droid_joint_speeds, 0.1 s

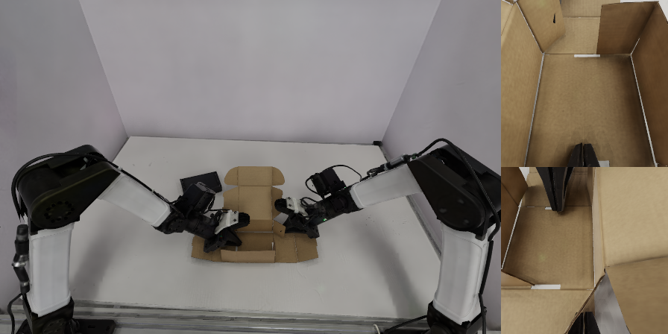R joints 31 112 56 -4 -42 -49, 290 -98 31, -3 76 -65, 100 3 -1, 0. L joints -43 114 50 15 33 32, 251 40 15, 3 -77 -64, -100 -3 -1, 0. Camera -172 1 675, 75 1 -66, 2 -100 1

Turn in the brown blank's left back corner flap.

[0.12, -0.03, -0.06, 0.09, 0.05, 0.12, 1.00, 0.00, 0.00, 0.01, -0.01, 0.00, 0.00, 1.00]
